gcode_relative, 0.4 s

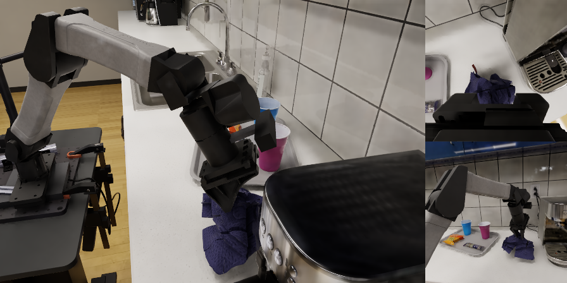R 410 -306 128, 44 -20 -87, -39 -92 2, 22. Camera 269 -740 524, 22 84 -50, 97 -26 0

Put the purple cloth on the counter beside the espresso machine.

G91 G1 X0.6 Y0.1 Z-1.5 A0.2 B-0.2 C0.1 S66.5
